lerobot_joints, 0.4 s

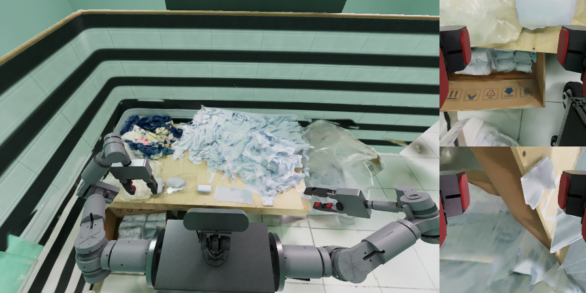R joints 16 28 -73 -48 12 -69 -26, 410 -581 329, 40 59 -70, 39 58 71, 106. L joints -149 -61 127 -112 -73 133 -67, 380 437 434, -1 1 -100, 2 -100 -1, 106. Camera -113 -12 1471, 63 1 -78, 3 -100 1
{"right_j1.pos": 16.3, "right_j2.pos": 27.7, "right_j3.pos": -73.2, "right_j4.pos": -48.0, "right_j5.pos": 11.6, "right_j6.pos": -68.8, "right_j7.pos": -26.3, "right_grip.pos": 100, "left_j1.pos": -148.7, "left_j2.pos": -61.0, "left_j3.pos": 126.5, "left_j4.pos": -111.7, "left_j5.pos": -72.7, "left_j6.pos": 132.8, "left_j7.pos": -66.8, "left_grip.pos": 100}

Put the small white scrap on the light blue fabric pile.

{"right_j1.pos": 15.7, "right_j2.pos": 28.0, "right_j3.pos": -72.6, "right_j4.pos": -47.5, "right_j5.pos": 11.9, "right_j6.pos": -69.1, "right_j7.pos": -26.0, "right_grip.pos": 100, "left_j1.pos": -148.6, "left_j2.pos": -61.2, "left_j3.pos": 126.7, "left_j4.pos": -112.0, "left_j5.pos": -72.8, "left_j6.pos": 132.8, "left_j7.pos": -67.2, "left_grip.pos": 100}
